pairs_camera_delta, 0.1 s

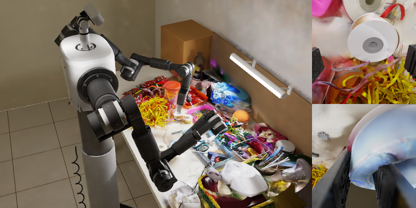R 134 198 1837, -41 53 74, -60 45 -66, 19. L 152 15 2186, -13 80 59, -30 53 -79, 80. Camera 1342, 0 -83 -56

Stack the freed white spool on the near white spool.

R: position x=+0 y=+0 z=+0 grip=-14 | L: position x=-2 y=+6 z=-5 rotation rx=-0.5 ry=-0.2 rz=+0.4 grip=-1
